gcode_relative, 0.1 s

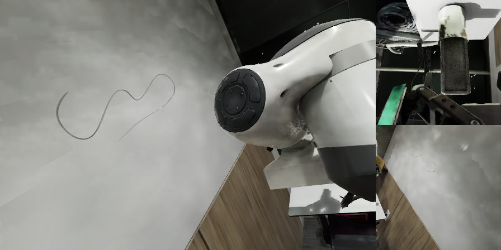R 303 111 205, -6 -83 -55, 100 -4 -5, 85. Camera 239 607 434, 58 -79 -18, -77 -47 -44

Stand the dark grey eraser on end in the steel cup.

G91 G1 X0.0 Y0.0 Z0.0 A0.0 B0.0 C0.0 S84.4
